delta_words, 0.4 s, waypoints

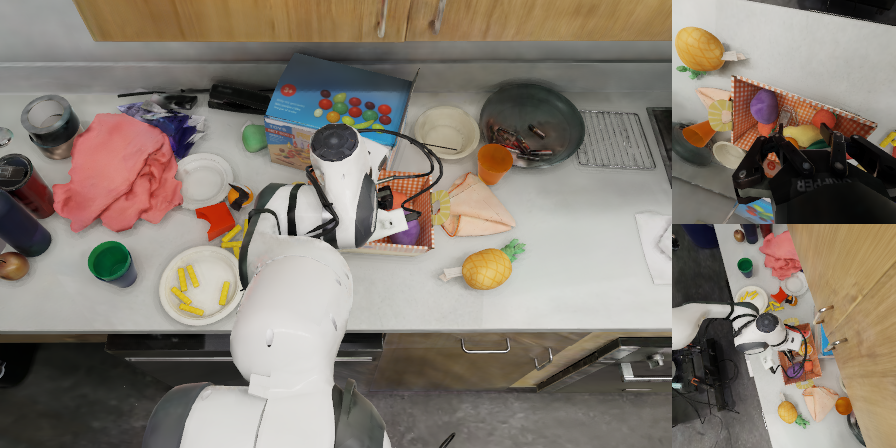R 49 953 500, 15 98 15, -96 18 -23, 68. Camera 1073, 0 89 46, 100 0 0

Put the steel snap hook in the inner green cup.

R right 2 down 5 away 11 ccw 1 tipright 1 close 1
